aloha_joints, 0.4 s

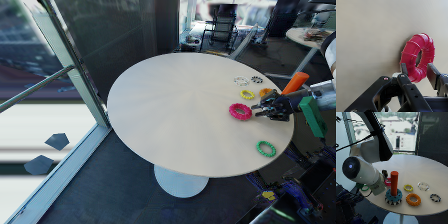R joints -11 8 0 -154 122 147 -65, 445 -27 46, 61 35 -71, 63 33 70, 35. Camera 279 494 462, 60 -34 -72, -50 -87 0
[-0.190, 0.138, -0.007, -2.693, 2.128, 2.563, -1.140, 0.40]

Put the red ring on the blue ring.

[-0.185, 0.228, -0.010, -2.641, 2.183, 2.532, -1.226, 0.41]
